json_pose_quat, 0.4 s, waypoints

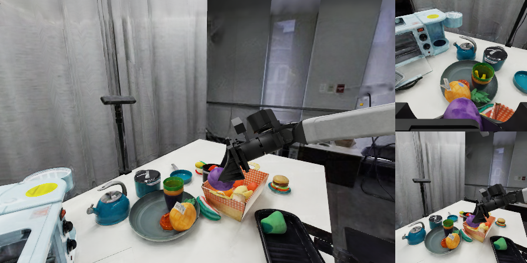R 469 -27 202, 78 44 -45, 48 -88 -2, 55. Camera 257 420 480, 54 -80 -27, -82 -57 2
{"arm": {"position": [0.469, -0.027, 0.202], "rotation": [0.138, -0.827, -0.207, -0.504], "gripper": 0.055}}

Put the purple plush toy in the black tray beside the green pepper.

{"arm": {"position": [0.302, -0.046, 0.144], "rotation": [0.064, -0.896, -0.123, -0.422], "gripper": 0.049}}
